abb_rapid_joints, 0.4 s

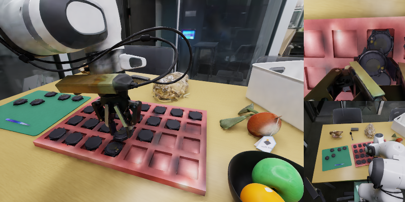R joints -11 -7 -1 -149 -15 140 -8, 407 -113 58, -8 -14 -99, -13 98 -12, 46. Camera 156 -345 330, 78 41 -47, 46 -89 -2
MoveAbsJ [-11.2,-6.5,-1.2,-148.7,-14.9,139.6,-8.2], vmax, fine, tool0;
g_MoveTo 46.0;

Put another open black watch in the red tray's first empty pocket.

MoveAbsJ [-13.8,-7.6,-4.4,-149.7,-17.3,140.1,-14.6], vmax, fine, tool0;
g_MoveTo 6.0;
